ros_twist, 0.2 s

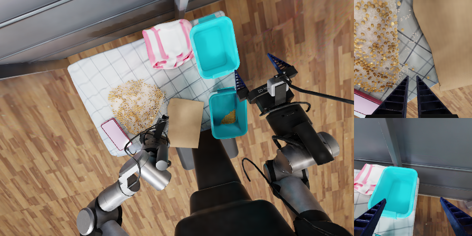R 434 -220 217, 80 13 -58, 16 -99 1, 103. L 246 173 45, 3 -2 -100, -65 -76 -1, 16. Camera 548 -12 811, -33 10 -94, -31 -95 1

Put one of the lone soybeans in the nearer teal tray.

right_twist: {linear: {x: 0.000, y: 0.000, z: 0.000}, angular: {x: 0.00, y: 0.00, z: 0.00}}
right_gripper: {position: 0.103}
left_twist: {linear: {x: -0.004, y: 0.003, z: -0.022}, angular: {x: 0.01, y: 0.03, z: -0.02}}
left_gripper: {position: 0.016}
